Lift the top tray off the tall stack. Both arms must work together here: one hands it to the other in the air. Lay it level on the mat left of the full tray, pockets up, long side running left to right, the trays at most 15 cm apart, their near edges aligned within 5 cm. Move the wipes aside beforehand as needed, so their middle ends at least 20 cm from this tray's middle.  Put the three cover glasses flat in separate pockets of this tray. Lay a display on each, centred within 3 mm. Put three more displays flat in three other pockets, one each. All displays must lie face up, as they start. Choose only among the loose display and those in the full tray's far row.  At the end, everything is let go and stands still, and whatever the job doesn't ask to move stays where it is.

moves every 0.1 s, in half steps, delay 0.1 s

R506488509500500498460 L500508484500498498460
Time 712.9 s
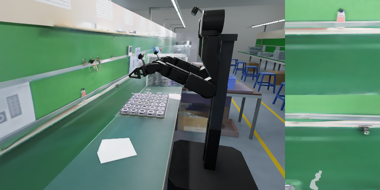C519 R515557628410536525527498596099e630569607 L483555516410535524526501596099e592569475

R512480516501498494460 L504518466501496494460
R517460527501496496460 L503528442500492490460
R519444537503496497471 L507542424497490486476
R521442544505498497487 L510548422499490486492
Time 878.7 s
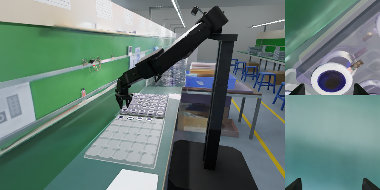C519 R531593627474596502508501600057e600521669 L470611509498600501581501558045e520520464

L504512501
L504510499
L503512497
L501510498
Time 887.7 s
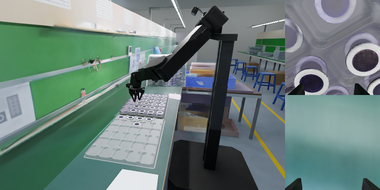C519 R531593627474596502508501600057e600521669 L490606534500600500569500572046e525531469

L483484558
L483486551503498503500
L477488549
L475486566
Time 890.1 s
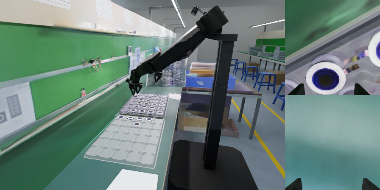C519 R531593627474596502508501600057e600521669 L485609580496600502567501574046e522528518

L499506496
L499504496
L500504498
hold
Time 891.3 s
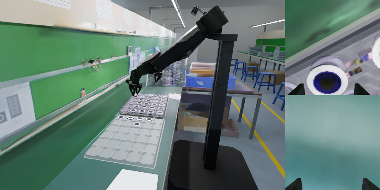C519 R531593627474596502508501600057e600521669 L485610580496600502567501574046e522528519

L502512491
L502516491
L502516491
L502514491
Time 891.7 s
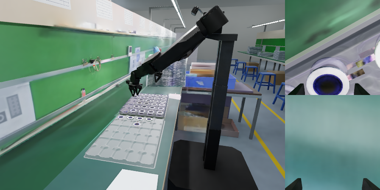C519 R531593627474596502508501600057e600521669 L485612579496600502567501574046e523528519

L506510499
L504506501
L502504501
L502504500
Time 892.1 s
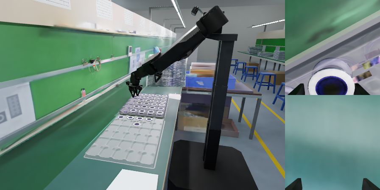C519 R531593627474596502508501600057e600521669 L485613579496600502567501574046e523529519

L502504500500500500488
L502504500500500500488
L499504496500500500494
L499504494
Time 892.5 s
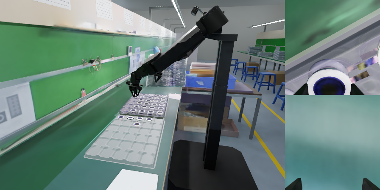C519 R531593627474596502508501600057e600521669 L486613579496600502568501574038e523529519

L499504494
L499504494
L499504494498498499506
L501504496
L499502494
L500500500
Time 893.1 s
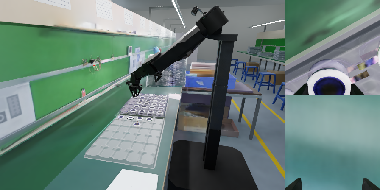C519 R531593627474596502508501600057e600521669 L486614579496600502568501574038e523529520

hold
hold
hold
hold
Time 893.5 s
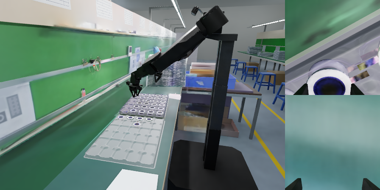C519 R531593627474596502508501600057e600521669 L486613579497600502568501574038e523529520

L496494501
L493490504
L492478500
L490464494
L490460476505504503500
L488462449505504503500
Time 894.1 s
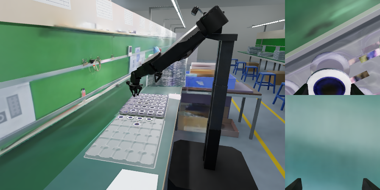C519 R531593627474596502508501600057e600521669 L486611578498600500567501574038e522528517

L487470447505504503500
L497484453505506503500
L505490452504506501500
L505490445504506501500
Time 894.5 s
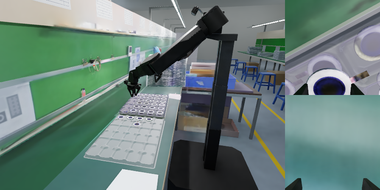C519 R531593627474596502508501600057e600521669 L484608565497600501567502574038e520529502

L497490453
L495490452
L499488451
L499488445504504501500
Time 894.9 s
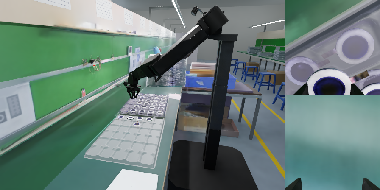C519 R531593627474596502508501600057e600521669 L483608553497600500568502573038e520529490

L494490450
L495490454
L499488453506504501500
L501488442506504499500
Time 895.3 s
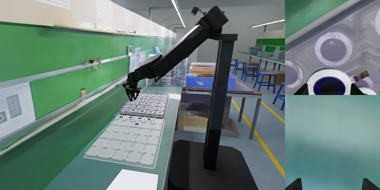C519 R531593627474596502508501600057e600521669 L483609541496600500569502573038e520528479

L493492446
L492490450
L497488453
L498488441
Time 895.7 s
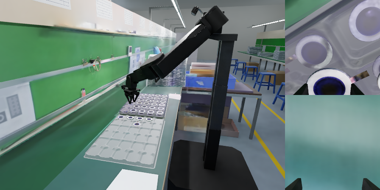C519 R531593627474596502508501600057e600521669 L482609529497600501569501572038e522527469

L493490446
L494490450
L497490453504504501500
L498490441
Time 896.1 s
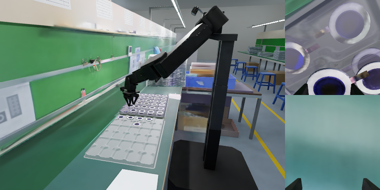C519 R531593627474596502508501600057e600521669 L481609517498600501569501572038e524524460

L493492446
L492490448e517494461
L494490450e519494460
L492494434503502503500
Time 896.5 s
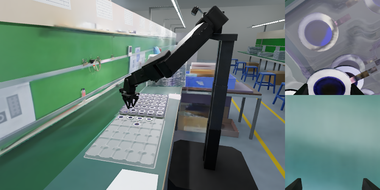C519 R531593627474596502508501600057e600521669 L481609505498600502570500571038e527522452

L491492438
L490492441
L490492443
L492494432
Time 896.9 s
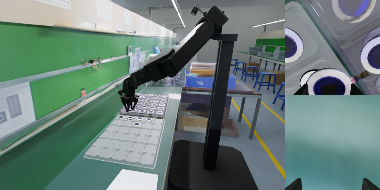C519 R531593627474596502508501600057e600521669 L481609493497600502571500570038e530520445

L489492437
L489496439
L491496445
L492498440500500500500
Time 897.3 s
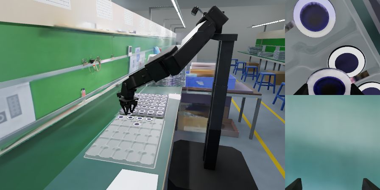C519 R531593627474596502508501600057e600521669 L480609481497600503572500570038e532517441

L491496445
L491506463
L494516483
L496518484e505514505
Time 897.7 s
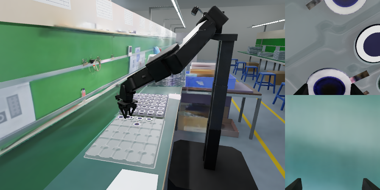C519 R531593627474596502508501600057e600521669 L479610472497600503571500571038e533515438

L500516490e505514505
L498514507
L490508511
L492510510
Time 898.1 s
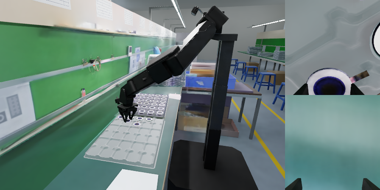C519 R531593627474596502508501600057e600521669 L479614469498600501571501571038e534517439

L492510510
L494512510
L494508510
L496504507
